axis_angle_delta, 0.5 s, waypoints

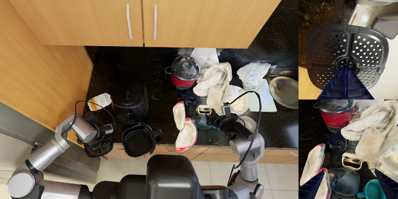R 442 -325 187, 78 19 -59, 24 -97 0, 103. L 268 336 142, 1 -3 -100, -90 -44 0, 4. Camera 57 36 1122, 44 2 -90, 3 -100 -1

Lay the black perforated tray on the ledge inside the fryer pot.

left position: 3.0 -19.2 -0.9; rotation: -0.27 0.14 0.95 6.1; gripper: 0.0
